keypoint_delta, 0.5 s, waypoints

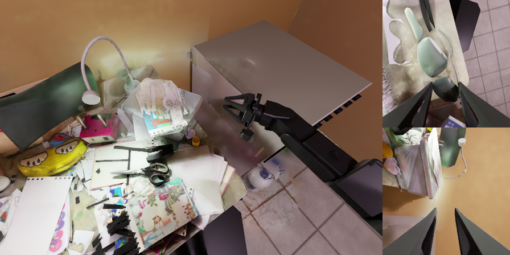R 121 401 326, -91 5 42, -5 -100 2, 35. L -453 529 -272, 32 94 6, 27 -3 -96, 50. Base. Camera 564, 0 86 50, 100 -1 0

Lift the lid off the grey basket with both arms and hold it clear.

L498504500502501484494502514 B500500500
